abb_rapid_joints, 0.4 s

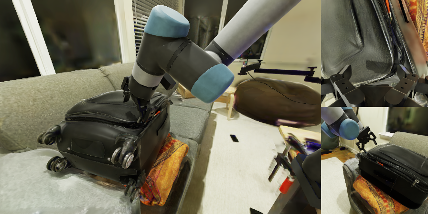R joints -180 -74 125 -174 -101 104, 582 92 414, 54 -19 -82, -79 24 -57, 85. Camera 315 398 610, 42 -80 -43, -89 -46 -1
MoveAbsJ [-179.6,-74.0,124.7,-174.2,-100.7,104.4], vmax, fine, tool0;
g_MoveTo 84.9;

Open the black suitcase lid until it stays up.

MoveAbsJ [-180.0,-70.2,124.5,-177.8,-100.5,104.1], vmax, fine, tool0;
g_MoveTo 85.0;
